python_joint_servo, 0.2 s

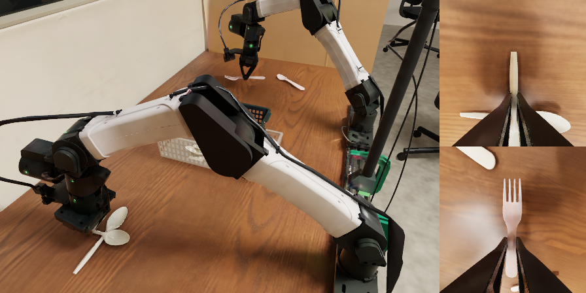R joints -25 135 118 -68 -6 -43, 437 -437 57, 9 8 -99, 30 -95 -4, 15. L joints 11 145 124 -55 3 11, 532 358 15, 23 1 -97, 0 -100 -1, 9. Camera 120 633 540, 30 -74 -60, -93 -37 0
right.servo_j([-0.429, 2.362, 2.053, -1.192, -0.106, -0.752])
right.gripper.move(0.015)
left.servo_j([0.185, 2.525, 2.162, -0.964, 0.047, 0.200])
left.gripper.move(0.009)

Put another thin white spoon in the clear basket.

right.servo_j([-0.430, 2.319, 2.065, -1.196, -0.109, -0.753])
right.gripper.move(0.000)
left.gripper.move(0.000)
